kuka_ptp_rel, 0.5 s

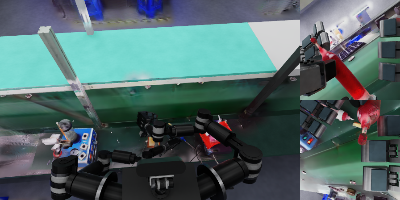R joints -31 93 11 -77 5 82 6, 418 -33 160, 8 -88 -47, -100 -9 0, 11, tips -112 -70 127, -103 -103 120, -64 -102 117, -42 -120 110. L joints 52 94 -1 -79 1 59 41, 366 -64 122, 87 49 -1, 49 -87 1, 54, tips -111 61 134, -116 122 136, -92 142 135, -68 161 128. Camera -154 39 1380, 55 -3 -84, -8 -100 -1

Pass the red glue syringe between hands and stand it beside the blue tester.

R: PTP_REL {A1 -0.04, A2 -0.07, A3 -0.09, A4 -0.09, A5 0.00, A6 0.01, A7 0.00}
R: GRIP(9.1)
L: PTP_REL {A1 -1.94, A2 -3.71, A3 -1.53, A4 -1.39, A5 -2.88, A6 -2.23, A7 2.14}
L: GRIP(52.9)
